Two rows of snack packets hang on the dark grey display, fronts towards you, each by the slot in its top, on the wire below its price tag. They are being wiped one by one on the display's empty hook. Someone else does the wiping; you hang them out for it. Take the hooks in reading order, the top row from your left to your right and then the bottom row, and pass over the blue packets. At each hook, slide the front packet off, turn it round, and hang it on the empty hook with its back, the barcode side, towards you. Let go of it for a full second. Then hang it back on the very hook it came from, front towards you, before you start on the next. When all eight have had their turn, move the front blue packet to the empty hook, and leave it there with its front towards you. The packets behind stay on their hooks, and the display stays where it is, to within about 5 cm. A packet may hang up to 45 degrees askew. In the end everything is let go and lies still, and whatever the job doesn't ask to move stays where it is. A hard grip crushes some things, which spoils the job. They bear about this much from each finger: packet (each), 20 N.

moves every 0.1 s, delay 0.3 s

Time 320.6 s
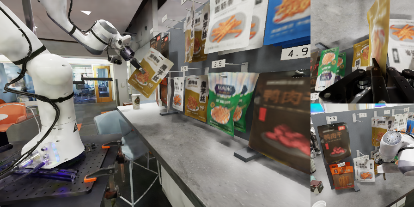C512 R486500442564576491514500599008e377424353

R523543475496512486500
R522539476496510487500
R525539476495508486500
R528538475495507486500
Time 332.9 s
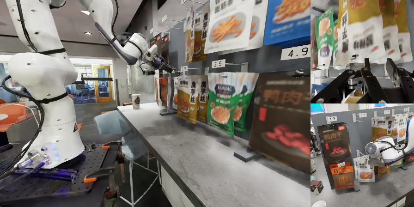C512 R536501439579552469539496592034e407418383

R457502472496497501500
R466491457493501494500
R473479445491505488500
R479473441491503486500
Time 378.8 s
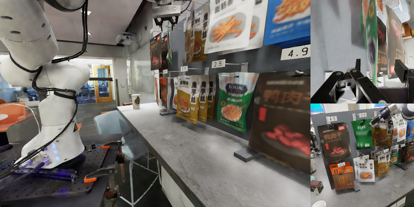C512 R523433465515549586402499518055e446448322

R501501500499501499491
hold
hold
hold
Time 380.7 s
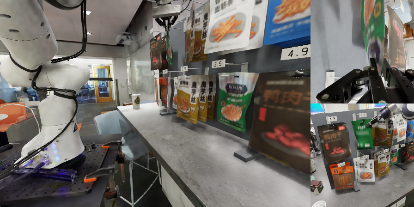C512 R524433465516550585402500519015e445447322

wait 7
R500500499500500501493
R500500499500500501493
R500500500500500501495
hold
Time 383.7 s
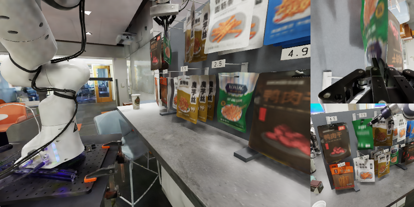C512 R520432463515550585402499518009e444448321

R464499482500504499500
R464505477498510499500
R466511473496516500500
R471517469495522500500
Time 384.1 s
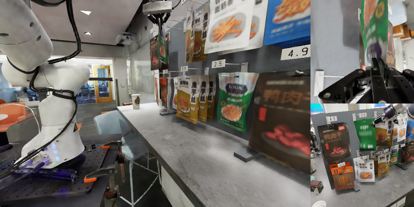C512 R511431460516551585402498519009e438448316

R476521467495526500500e419487487
R482525466495527500500
R488528466496528500500
R494529466497528500500
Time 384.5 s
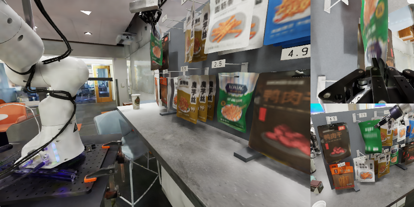C512 R502434452526555579406498533009e424448310

R497530466497528499500
R500530465498528499500
R502531463499528499500
R504531462500527499500
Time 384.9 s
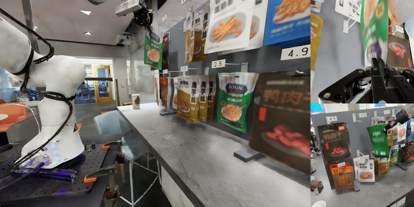C512 R497443440547561564420498560009e401446309

R506531461500526499500
R504522471500519498500
R506522471501519498500e455501521
R508523471501519498500
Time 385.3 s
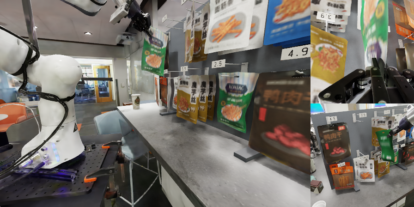C512 R498451430560564549437499578009e386445312

R508520475501517498500
R510523472500518497500
R511525470500519497500
R511523473500517497500
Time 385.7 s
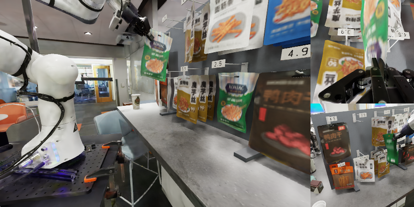C512 R500460420568565534456499590009e373446317

R513525471500517497500
R515526469500518497500
R515525471500517497500
R518527471500518497500
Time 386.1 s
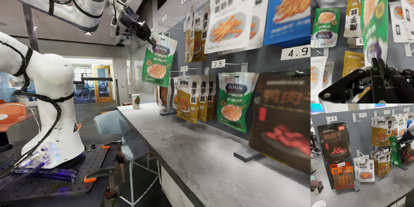C512 R502466413573564523471499596009e365445323

R520529470500518497500
R521529472500517497500
R523531471499517497500
R524531471499517497500
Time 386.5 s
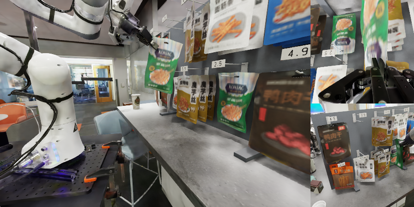C512 R506474402577563508491499600009e358443332

R525532470499518497500
R527534470499517497500
R529535471499517497500
R529535472499516497500
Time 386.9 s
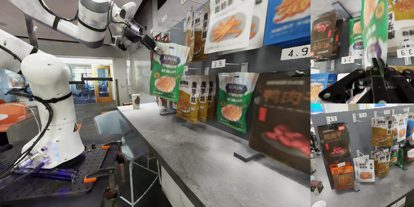C512 R510482394579561495507499600009e356439343

R531536473499515498500e541466557
R533535475500514498500e549467551
R532528480500511498500
R535528483500510498500
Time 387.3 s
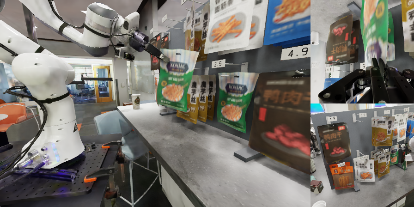C512 R517493383579557478527500596009e361430361

R538529484500510497500
R537528486500510498500
R542529489500509498500
R547529492499508498500
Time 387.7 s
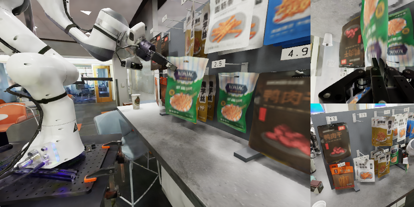C512 R524500376578554467539500592009e372424371

R549528495499507498500
R540523497500505499500
R537517502500503500500
R534511505
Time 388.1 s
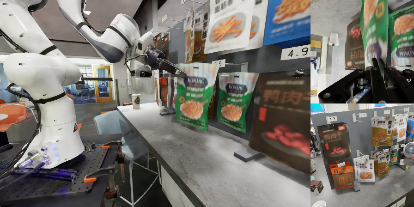C512 R533507373576550460547500588009e387419375

R531506506
R526505505
R523505503
R519505502
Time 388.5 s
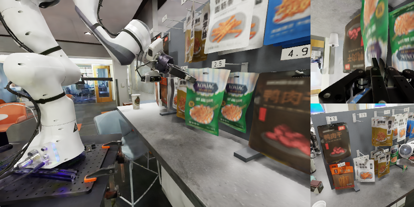C512 R541511374576550458549499587009e399417375

R517505502
R516505502
R515504502
R514504502
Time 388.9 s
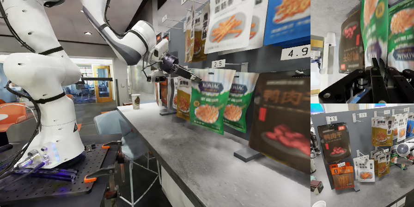C512 R547511376576550458549499587009e406417375

R513504501
R510504500
R507504499
R505504498
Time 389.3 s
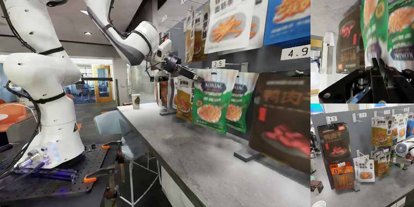C512 R550511377576550458549499587009e408417375

R504504498
R503504498
R503504498
R503504498
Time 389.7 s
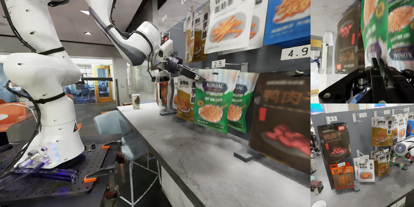C512 R551511378576550458549499587009e410417375

R503503498
R502501498
hold
hold
hold
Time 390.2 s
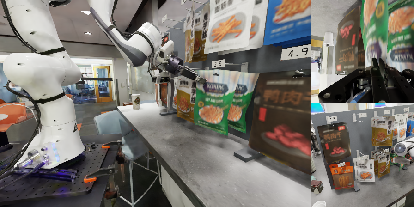C512 R552512377575550458549500587009e411417375

hold
R502500502
R505501503
R508502505
R510502505
R512503506
